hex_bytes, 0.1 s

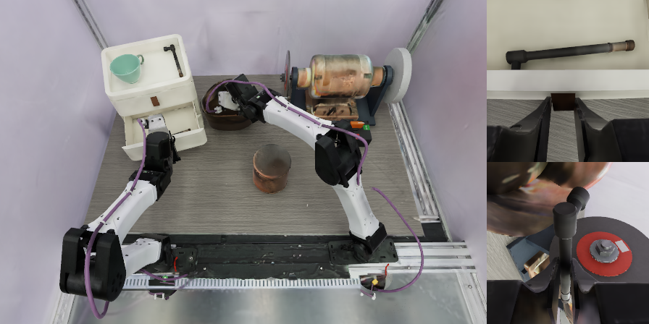R 39 751 674, 5 64 77, 3 -77 63, 11. L -282 784 498, -23 47 86, 97 0 26, 21. Camera 909, -3 87 49, 100 4 0

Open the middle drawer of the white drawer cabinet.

800800800800800800FFF800800800800800800FF2
